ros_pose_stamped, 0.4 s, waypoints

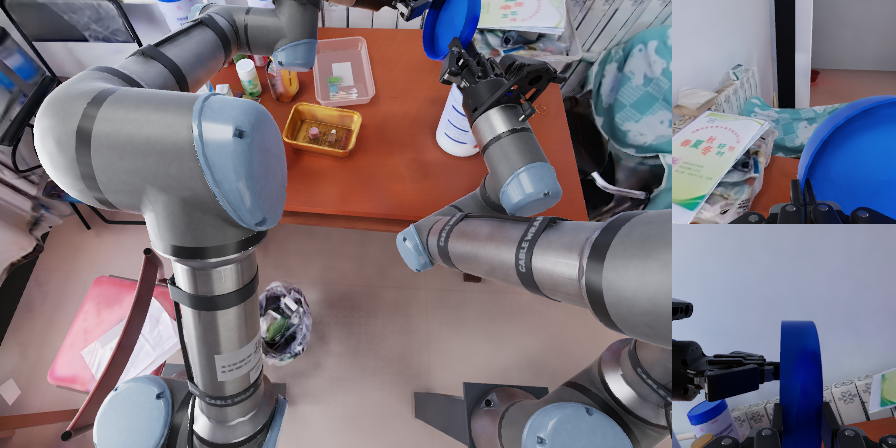R 620 -175 333, 97 23 0, 21 -91 -35, 28. L 745 -135 333, 21 -91 -35, -97 -23 0, 4. Camera 69 1 770, 41 6 -91, 6 -100 -4
right_pose: {position: {x: 0.6200, y: -0.1745, z: 0.3332}, orientation: {x: -0.705, y: 0.044, z: -0.678, w: 0.203}}
right_gripper: {position: 0.0285}
left_pose: {position: {x: 0.7453, y: -0.1347, z: 0.3328}, orientation: {x: 0.643, y: -0.509, z: 0.447, w: 0.356}}
left_gripper: {position: 0.0040}

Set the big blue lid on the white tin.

right_pose: {position: {x: 0.6211, y: -0.1746, z: 0.3332}, orientation: {x: -0.705, y: 0.044, z: -0.678, w: 0.203}}
right_gripper: {position: 0.0002}
left_pose: {position: {x: 0.7441, y: -0.1351, z: 0.3337}, orientation: {x: 0.642, y: -0.508, z: 0.449, w: 0.357}}
left_gripper: {position: 0.0202}
